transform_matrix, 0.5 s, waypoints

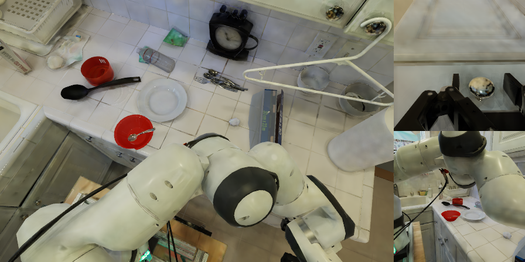R 305 -543 -141, 38 2 -92, -4 100 1, 59. Camera 166 -173 811, 35 15 -93, 40 -92 0
matrix: -0.923 -0.039 0.382 0.305 -0.033 0.999 0.022 -0.543 -0.383 0.008 -0.924 -0.141; gripper: 0.059

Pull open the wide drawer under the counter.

matrix: -0.920 -0.026 0.391 0.308 -0.020 1.000 0.019 -0.547 -0.391 0.009 -0.920 -0.140; gripper: 0.058
